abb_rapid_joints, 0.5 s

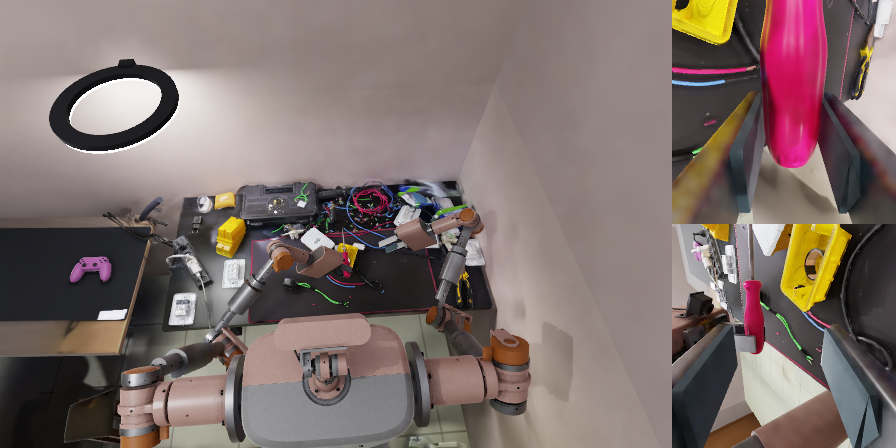R joints 135 -92 -59 -70 38 125 1, 504 -224 172, 0 84 -55, 1 -55 -84, 41. L joints -114 -101 135 -94 -39 79 -56, 445 -80 124, 1 -74 -67, 2 -67 74, 24. Camera -158 -16 1353, 55 -3 -84, -7 -100 -1
T_ROB_R: MoveAbsJ [135.5,-92.2,-58.9,-70.3,37.8,124.9,0.5], vmax, fine, tool0;
T_ROB_R: g_MoveTo 41.5;
T_ROB_L: MoveAbsJ [-113.9,-101.4,134.7,-93.9,-39.2,79.1,-56.1], vmax, fine, tool0;
T_ROB_L: g_MoveTo 24.0;

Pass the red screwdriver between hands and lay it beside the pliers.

T_ROB_R: MoveAbsJ [135.7,-91.9,-58.9,-70.2,37.5,125.0,0.9], vmax, fine, tool0;
T_ROB_R: g_MoveTo 40.8;
T_ROB_L: MoveAbsJ [-116.3,-106.2,139.1,-82.1,-43.3,63.7,-52.8], vmax, fine, tool0;
T_ROB_L: g_MoveTo 5.5;
